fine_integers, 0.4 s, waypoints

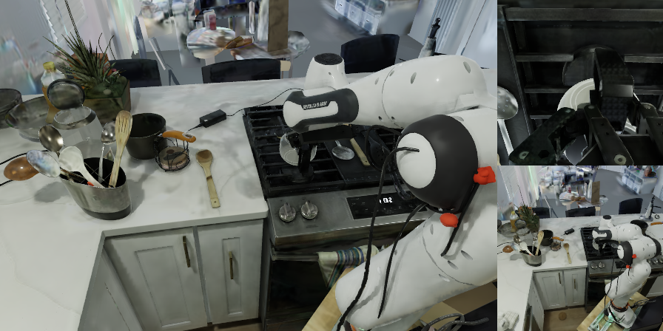R 410 -301 124, 16 -14 -98, 65 76 -1, 29. Camera 6 438 756, 50 -58 -65, -75 -66 0
41009,-30093,12379,10088,27574,-1191,2875

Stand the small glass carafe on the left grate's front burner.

40751,-29888,11087,10102,27520,-1199,0
